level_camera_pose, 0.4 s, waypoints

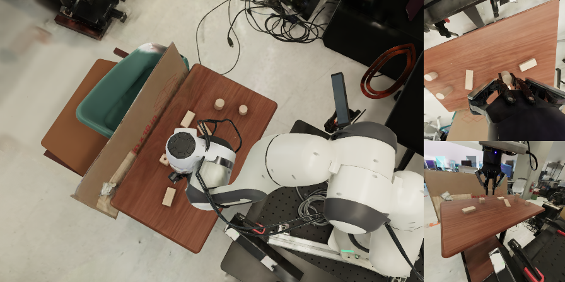R -77 1320 276, -2 100 4, -72 1 -70, 29. Camera 1415, 0 96 27, 100 0 0
R481830319498600504428501430029

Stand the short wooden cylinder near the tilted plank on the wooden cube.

R461838331500600500429500429000
